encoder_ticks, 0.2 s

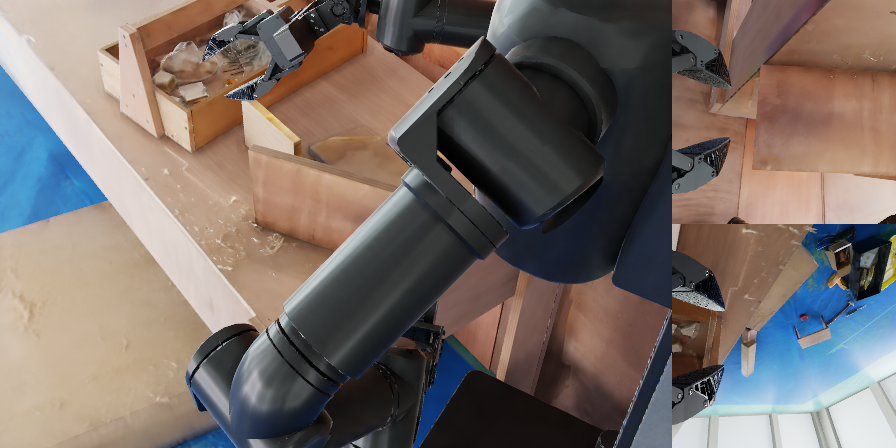R joints -24 -30 31 -97 41 14 42, 618 -131 217, 72 38 -58, 63 -2 78, 61. L joints -37 50 -114 -110 120 -21 -22, 182 -54 100, 29 -92 -26, 7 -25 96, 55. Camera -168 754 1037, 38 -60 -70, -84 -54 0
1772,1710,2396,939,2514,2212,2526,61,1632,2611,748,795,3417,1813,1797,55

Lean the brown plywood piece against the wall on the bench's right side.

1772,1710,2396,939,2514,2212,2526,60,1695,2540,767,917,3409,1808,1700,56
